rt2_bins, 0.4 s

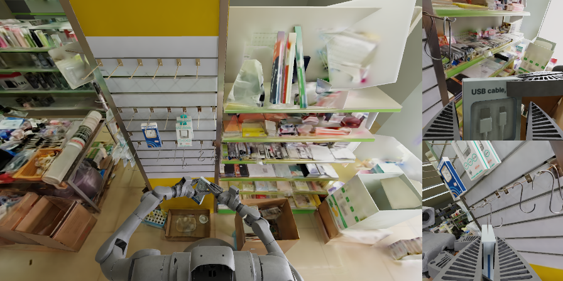R 519 20 1248, 66 75 -4, 64 -59 -50, 18. L 531 46 1207, 46 -75 -49, -82 -56 10, 114. Camera -116 6 2311, 70 0 -72, 0 -100 0

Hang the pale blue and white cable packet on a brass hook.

0 128 128 128 128 128 128 228 128 128 128 128 127 127 60
